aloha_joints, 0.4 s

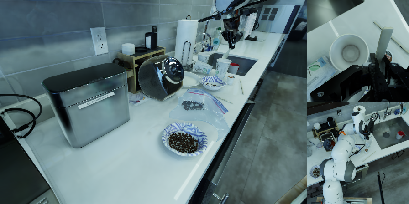R joints 1 30 -17 -81 -15 113 -93, 677 -243 212, -5 -38 -92, -99 11 0, 10. Camera 81 566 402, 75 -38 -54, -44 -90 1
[0.014, 0.526, -0.305, -1.418, -0.263, 1.973, -1.618, 0.12]

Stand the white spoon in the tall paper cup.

[0.057, 0.702, -0.373, -1.189, -0.382, 1.873, -1.525, 0.00]
